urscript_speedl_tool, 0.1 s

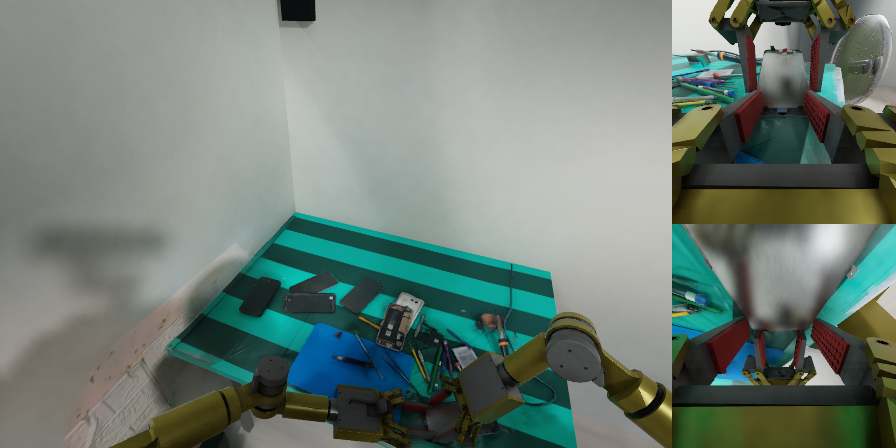R 220 751 319, -47 88 0, 1 0 -100, 68. L 191 757 319, 97 25 0, 0 0 -100, 46. Base. Camera 776, 0 58 81, 100 0 0

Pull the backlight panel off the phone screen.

speedl(in_tool([-0.023, 0.015, -0.035, -0.04, -0.01, -0.02]), a=5) # right
rq_move(68) # right
speedl(in_tool([-0.036, -0.001, -0.003, -0.01, 0.01, 0.08]), a=5) # left
rq_move(112) # left
set_base([0.000, 0.000, 0.00])
